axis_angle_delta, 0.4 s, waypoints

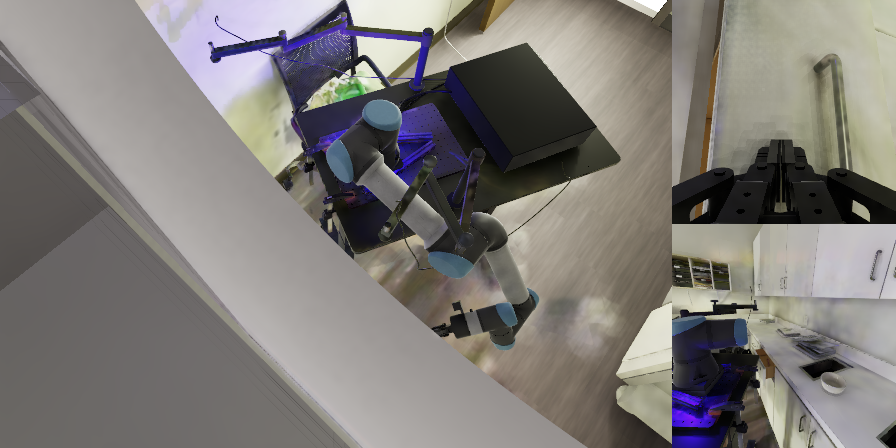R 71 570 114, 92 -18 -36, -39 -18 -90, 1. Camera 447 748 1608, -16 -40 -90, -93 37 0

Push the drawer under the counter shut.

position: 3.6 1.0 -0.4; rotation: -0.79 -0.47 -0.38 0.6; gripper: 0.0
